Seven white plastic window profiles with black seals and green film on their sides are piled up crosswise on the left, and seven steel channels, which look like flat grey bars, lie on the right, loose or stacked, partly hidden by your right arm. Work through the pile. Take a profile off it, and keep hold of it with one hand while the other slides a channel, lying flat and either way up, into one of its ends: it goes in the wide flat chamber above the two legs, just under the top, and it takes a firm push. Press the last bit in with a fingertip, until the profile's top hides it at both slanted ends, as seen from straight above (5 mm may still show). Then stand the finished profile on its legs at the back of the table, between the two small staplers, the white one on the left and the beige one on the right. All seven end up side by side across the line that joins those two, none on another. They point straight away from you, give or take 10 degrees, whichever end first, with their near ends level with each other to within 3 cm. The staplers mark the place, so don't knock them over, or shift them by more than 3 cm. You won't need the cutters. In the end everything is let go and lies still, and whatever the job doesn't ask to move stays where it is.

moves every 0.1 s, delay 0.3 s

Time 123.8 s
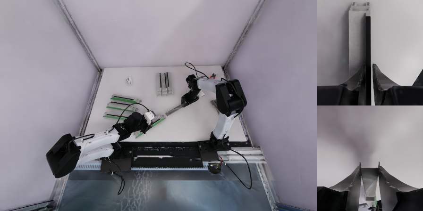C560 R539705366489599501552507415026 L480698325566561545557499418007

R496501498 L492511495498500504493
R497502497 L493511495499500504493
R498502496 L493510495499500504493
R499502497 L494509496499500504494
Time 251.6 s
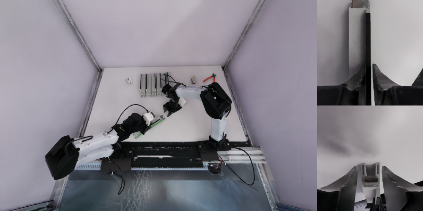C560 R508706349494600494556499417037 L479699324565562545557500418007

R485500486497500503500
R480501483498500503500
R477501482499501503500
R475499483498502505500
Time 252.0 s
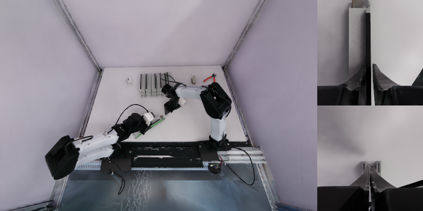C560 R507705348493600494556499417000 L479699324565562545557500418007

R473497484497502508500
R472495485496501510500
R468494484495500512500
R464493480495499513500
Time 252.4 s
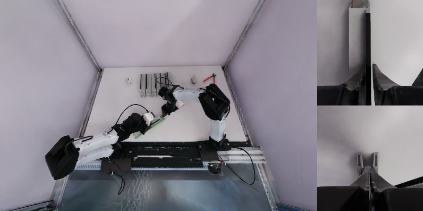C560 R502705344492599494558500418000 L479699324565562545557500418007

R461492478495499514500
R463491479494499514500
R463490479494498515500
R461489478493497517500
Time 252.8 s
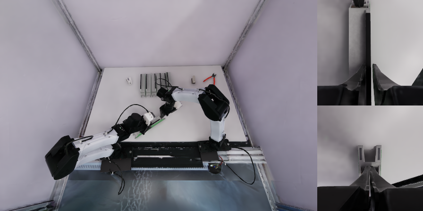C560 R498704342488599494557501418000 L479699324565562545557500418007

R458487476493496518500
R489492495496499508500
R520496513500501497500
R523479514499501497500 L500494500
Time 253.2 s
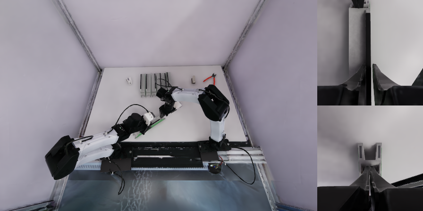C560 R498704342488599493557501418000 L479699324565562545557500418007

R525461515499501496500 L500488500
R516451508 L501482500
R507449498499500500500 L500480500
R506467491 L502481502
R507485489496500498500 L505481505503499497493
